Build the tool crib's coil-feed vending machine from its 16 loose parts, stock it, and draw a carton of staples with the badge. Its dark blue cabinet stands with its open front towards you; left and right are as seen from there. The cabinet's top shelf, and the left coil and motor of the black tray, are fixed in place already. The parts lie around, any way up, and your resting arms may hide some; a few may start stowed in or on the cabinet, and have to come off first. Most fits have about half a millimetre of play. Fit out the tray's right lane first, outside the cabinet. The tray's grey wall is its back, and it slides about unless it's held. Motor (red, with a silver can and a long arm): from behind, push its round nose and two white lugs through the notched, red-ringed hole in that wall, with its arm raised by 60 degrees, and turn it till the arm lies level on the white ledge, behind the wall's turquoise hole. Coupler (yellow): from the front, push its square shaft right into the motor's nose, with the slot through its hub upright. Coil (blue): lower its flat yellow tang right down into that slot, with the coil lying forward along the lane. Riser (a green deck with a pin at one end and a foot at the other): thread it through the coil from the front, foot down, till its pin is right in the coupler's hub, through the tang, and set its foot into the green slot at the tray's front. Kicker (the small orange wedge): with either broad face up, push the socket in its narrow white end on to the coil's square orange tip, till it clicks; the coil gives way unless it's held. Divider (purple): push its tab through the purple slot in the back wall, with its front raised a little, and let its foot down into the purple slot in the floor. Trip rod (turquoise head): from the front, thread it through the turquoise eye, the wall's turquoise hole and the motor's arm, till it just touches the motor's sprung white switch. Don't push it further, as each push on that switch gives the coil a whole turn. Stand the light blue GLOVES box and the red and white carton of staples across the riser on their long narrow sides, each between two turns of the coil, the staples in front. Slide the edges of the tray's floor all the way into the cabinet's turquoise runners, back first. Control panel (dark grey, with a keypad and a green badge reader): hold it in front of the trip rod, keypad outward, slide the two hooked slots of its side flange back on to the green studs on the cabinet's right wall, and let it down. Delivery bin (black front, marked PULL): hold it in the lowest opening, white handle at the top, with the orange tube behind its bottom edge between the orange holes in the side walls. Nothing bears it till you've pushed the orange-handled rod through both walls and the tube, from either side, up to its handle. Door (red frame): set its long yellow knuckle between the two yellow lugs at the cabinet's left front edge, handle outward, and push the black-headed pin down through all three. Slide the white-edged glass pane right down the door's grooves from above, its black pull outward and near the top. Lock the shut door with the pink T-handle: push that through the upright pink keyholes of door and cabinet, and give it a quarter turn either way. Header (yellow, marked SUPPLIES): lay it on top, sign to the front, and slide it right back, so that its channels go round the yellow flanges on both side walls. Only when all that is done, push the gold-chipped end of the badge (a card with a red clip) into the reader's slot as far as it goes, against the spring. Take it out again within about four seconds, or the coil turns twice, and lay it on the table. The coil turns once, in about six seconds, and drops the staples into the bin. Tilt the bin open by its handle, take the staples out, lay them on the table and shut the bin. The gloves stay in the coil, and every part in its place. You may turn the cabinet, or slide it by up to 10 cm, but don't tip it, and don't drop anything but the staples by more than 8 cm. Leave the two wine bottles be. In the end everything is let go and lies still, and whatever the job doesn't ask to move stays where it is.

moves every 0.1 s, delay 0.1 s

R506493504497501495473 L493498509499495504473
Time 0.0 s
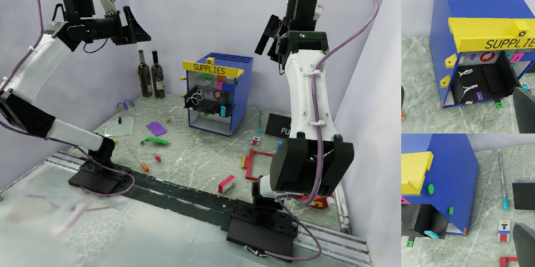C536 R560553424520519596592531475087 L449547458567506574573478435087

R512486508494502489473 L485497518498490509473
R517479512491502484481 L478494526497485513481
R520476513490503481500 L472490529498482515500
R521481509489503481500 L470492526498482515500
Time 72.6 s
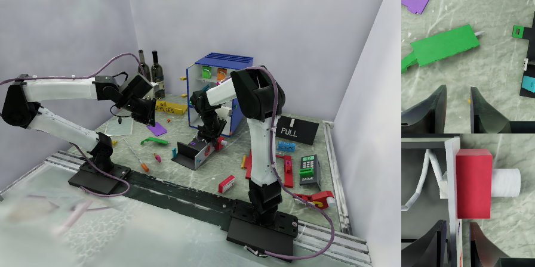C536 R516652440527587542583502444015 L452627442533568566591496459017

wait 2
R499498501
R499498501
R499498502
R499497502
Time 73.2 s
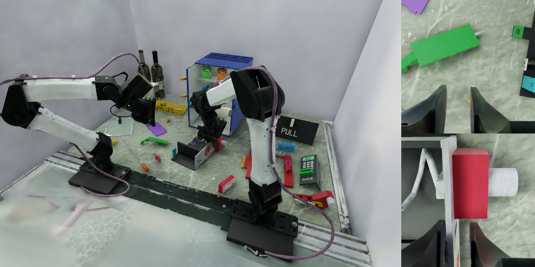C536 R516653440527587541583500444016 L452627442533568566591496459017

R499498502
hold
hold
hold
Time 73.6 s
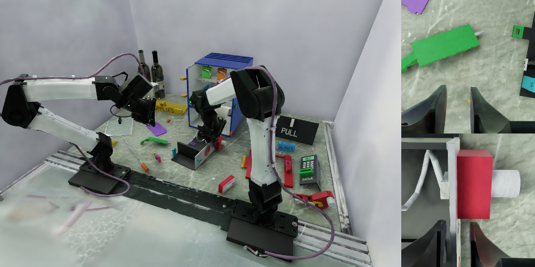C536 R516652440527587542584500445016 L452627442533568566591496459017

hold
R497489496
R494479491
R494470488
R495464485
R512464487500501502500
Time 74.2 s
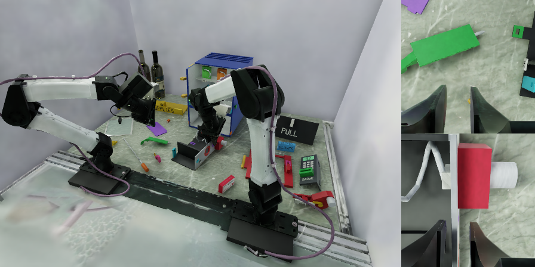C536 R515649439528587540584498446016 L452627442533568566591496459017

R528467490499501502500
R540472492497501502500
R547478490495499502500
R546482487495497502500
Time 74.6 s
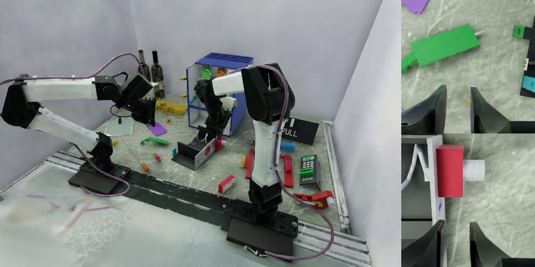C536 R522640437528588539583499445016 L452627442533568566591496459017

R543485483494495502500
R530491483495495502500
R530494480494494502540
R531496478494494502540
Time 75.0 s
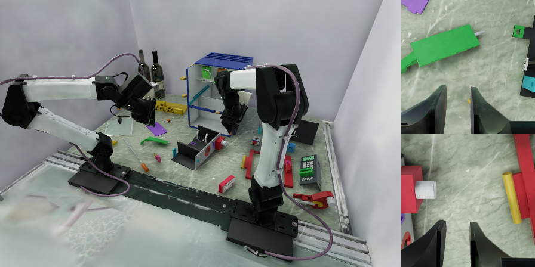C536 R536634436527589537583498445021 L452627442533568566591496459017

R537495475494494502536
R531495479496495502509
R528494477497494503506
R528496475497493503500
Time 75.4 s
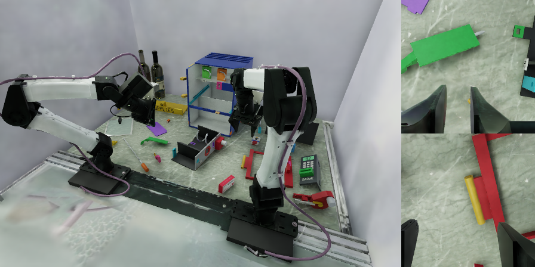C536 R547631432526590534584496447062 L452627442533568566591496459017

R533496471496493503500
R527497476497494503500
R524498475498493502500
R523500472498492503500
